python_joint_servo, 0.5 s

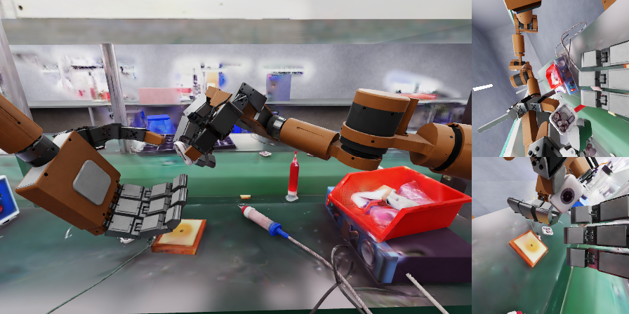R joints 23 77 2 -85 18 26 123, 504 91 211, -49 49 -72, -86 -18 47, 37, tips -135 -51 132, -144 -103 130, -111 -122 127, -89 -148 114. L joints -81 61 -145 102 -145 -68 35, 467 138 213, 2 -91 41, -36 -39 -85, 68, tips -131 54 133, -162 133 129, -136 159 128, -111 184 116. Torso joints 205. Base. Camera 72 1 364, 94 0 -35, 0 -100 0
right.servo_j([0.395, 1.342, 0.032, -1.489, 0.313, 0.450, 2.146])
right.gripper.move(0.037)
right.move_thumb(-0.135, -0.051, 0.132)
right.move_index(-0.144, -0.103, 0.130)
right.move_middle(-0.111, -0.122, 0.127)
right.move_ring(-0.089, -0.148, 0.114)
left.servo_j([-1.416, 1.073, -2.524, 1.782, -2.535, -1.180, 0.615])
left.gripper.move(0.068)
left.move_thumb(-0.131, 0.054, 0.133)
left.move_index(-0.162, 0.133, 0.129)
left.move_middle(-0.136, 0.159, 0.128)
left.move_ring(-0.111, 0.184, 0.116)
torso.move(0.205)
base.move(0.000, 0.000, 0.000)

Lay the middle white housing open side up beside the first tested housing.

right.gripper.move(0.036)
right.move_thumb(-0.135, -0.051, 0.133)
right.move_index(-0.145, -0.104, 0.130)
left.servo_j([-1.388, 1.124, -2.536, 1.733, -2.536, -1.171, 0.607])
